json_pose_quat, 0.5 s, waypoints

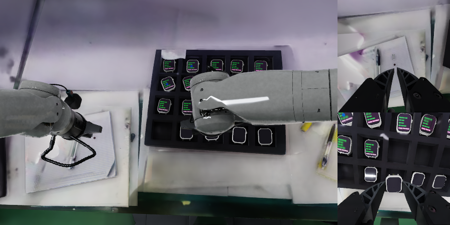R 290 -6 63, 0 0 -100, 9 -100 0, 37. L 285 343 60, 0 0 -100, -9 -100 0, 17. Camera 137 -2 846, 26 14 -96, 3 -99 -14
{"right": {"position": [0.290, -0.006, 0.063], "rotation": [0.001, -0.999, -0.043, 0.002], "gripper": 0.037}, "left": {"position": [0.285, 0.343, 0.060], "rotation": [0.002, 0.999, -0.045, -0.001], "gripper": 0.017}}

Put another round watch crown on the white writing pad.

{"right": {"position": [0.334, -0.175, 0.072], "rotation": [-0.021, -0.997, 0.080, -0.006], "gripper": 0.030}}
